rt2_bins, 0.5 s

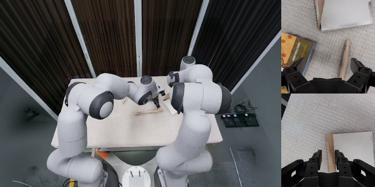R 573 -412 141, 16 -16 -97, -94 -33 -10, 26. L 472 -190 77, 11 -26 -96, -96 -29 -3, 84. Camera -159 -43 1137, 56 -3 -83, -5 -100 0

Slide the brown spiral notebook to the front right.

0 128 130 128 128 129 129 184 140 170 132 134 127 108 4
